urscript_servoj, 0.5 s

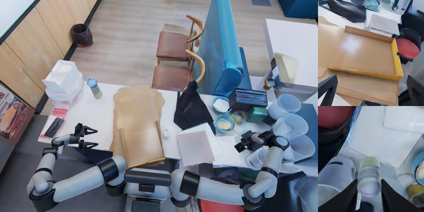R joints -76 96 -66 -75 -1 -64 -78, 263 -527 213, 0 0 -100, 84 54 0, 29. L joints -60 124 -81 -110 77 -23 -89, 226 338 228, 26 -91 -33, -91 -35 24, 89. Camera -101 -42 1186, 51 3 -86, 9 -100 1
servoj([-1.3297, 1.6806, -1.1574, -1.3068, -0.0206, -1.1148, -1.3669]) # right
rq_move(173) # right
servoj([-1.0419, 2.1559, -1.4118, -1.9154, 1.3447, -0.4060, -1.5504]) # left
rq_move(1) # left

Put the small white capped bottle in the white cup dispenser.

servoj([-1.2492, 1.6548, -1.0775, -1.0483, 0.0910, -0.9619, -1.4747]) # right
rq_move(185) # right
